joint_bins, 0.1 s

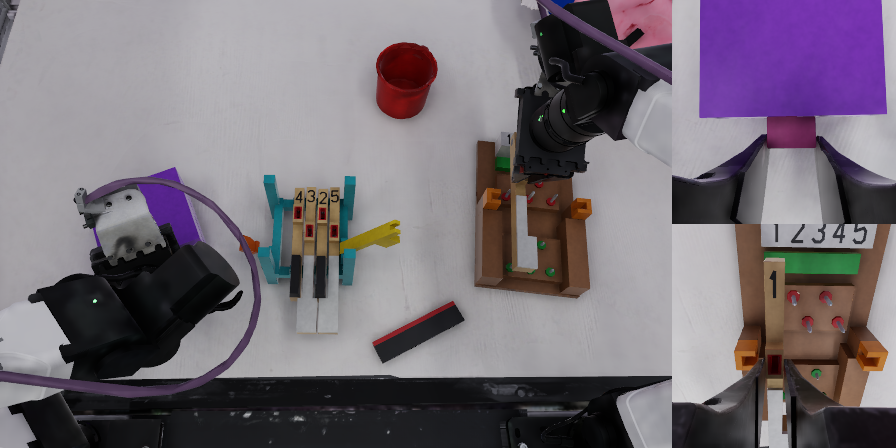R joints 12 92 67 -45 8 18, 329 -247 103, 36 -4 -93, -13 -99 0, 13. L joints -52 66 27 -33 -49 -65, 207 221 59, 71 30 -64, 38 -92 -1, 34. Camera -3 6 699, 40 -1 -92, -1 -100 1

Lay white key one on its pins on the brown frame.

128 128 128 128 128 128 0 128 128 128 128 128 128 96
